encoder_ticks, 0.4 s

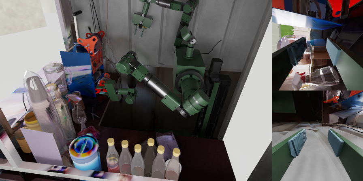R joints -83 -113 -117 102 -157 -82 61, 375 -377 435, 26 -2 -96, 96 0 26, 49. L joints -36 101 66 -117 -9 70 -82, 602 57 146, 93 -28 -22, -25 -6 -97, 44. Camera 185 1125 905, 11 -82 -56, -99 -14 0
1107,762,718,3204,265,1117,2740,49,1640,3195,2797,715,1941,2843,1111,44

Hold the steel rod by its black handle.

1107,762,718,3204,265,1117,2740,48,1725,3270,2823,776,2040,2866,1082,43
